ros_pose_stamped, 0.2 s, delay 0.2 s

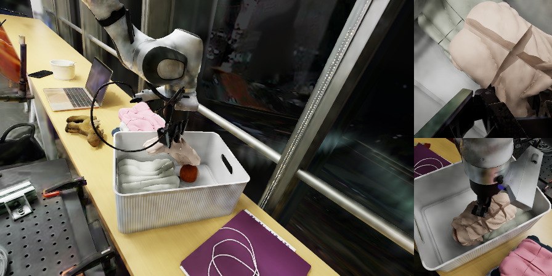R 604 75 161, -1 0 -100, 87 49 -1, 38. Camera 292 -411 548, 60 63 -49, 78 -58 21
pose: {position: {x: 0.6039, y: 0.0748, z: 0.1608}, orientation: {x: -0.504, y: -0.864, z: 0.002, w: 0.003}}
gripper: {position: 0.0383}

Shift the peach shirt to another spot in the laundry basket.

pose: {position: {x: 0.6043, y: 0.0741, z: 0.1643}, orientation: {x: -0.504, y: -0.864, z: 0.000, w: -0.002}}
gripper: {position: 0.0003}
